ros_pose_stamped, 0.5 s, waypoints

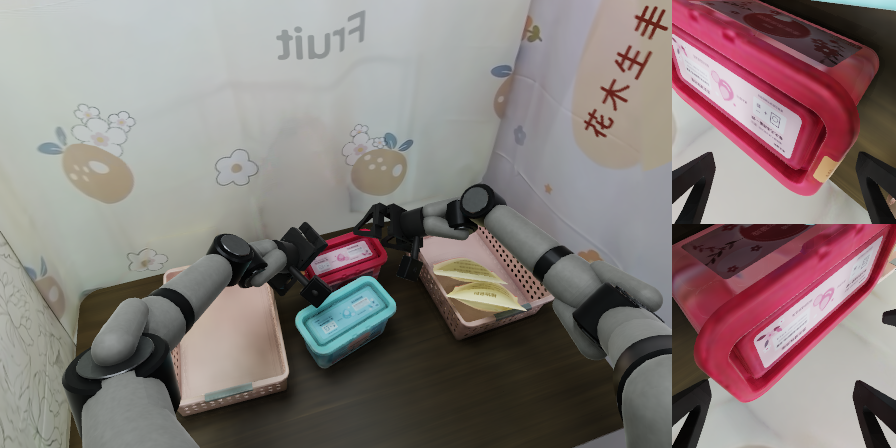R 586 -122 126, 43 64 -64, -4 72 69, 89. L 568 22 114, 38 -50 -78, -26 75 -61, 89. Camera 32 109 831, 64 -18 -75, -27 -96 0
right_pose: {position: {x: 0.5863, y: -0.1220, z: 0.1261}, orientation: {x: 0.066, y: 0.903, z: 0.369, w: 0.213}}
right_gripper: {position: 0.0891}
left_pose: {position: {x: 0.5682, y: 0.0219, z: 0.1137}, orientation: {x: -0.190, y: 0.923, z: -0.300, w: 0.145}}
left_gripper: {position: 0.0890}

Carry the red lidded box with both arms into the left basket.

right_pose: {position: {x: 0.5823, y: -0.1022, z: 0.1070}, orientation: {x: 0.075, y: 0.901, z: 0.370, w: 0.216}}
left_pose: {position: {x: 0.5716, y: -0.0012, z: 0.1009}, orientation: {x: -0.194, y: 0.921, z: -0.306, w: 0.146}}
left_gripper: {position: 0.0896}
